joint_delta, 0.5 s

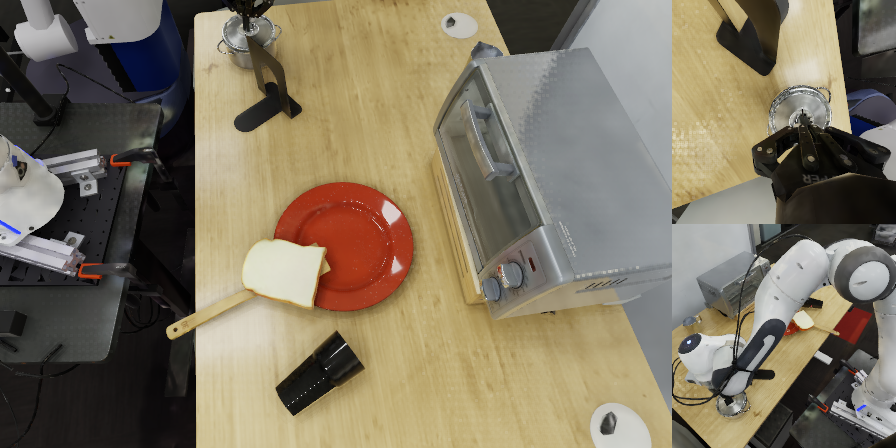R joints 10 28 35 -116 -18 133 -22, 403 405 81, -12 -4 -99, -97 22 11, 3. Camera 580 -418 747, 1 44 -90, 100 -2 0

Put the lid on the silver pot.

R506500492491489510507497
